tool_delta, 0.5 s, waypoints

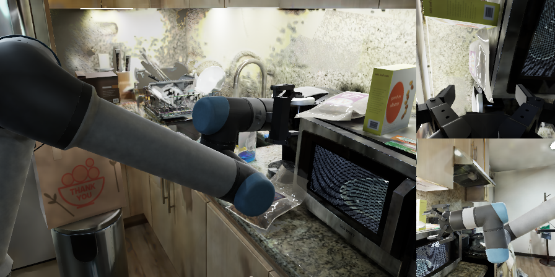R 225 251 824, 79 18 59, -8 98 -20, 85. Camera 580, 0 36 93, 100 0 0

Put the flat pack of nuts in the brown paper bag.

R500510513514502501500
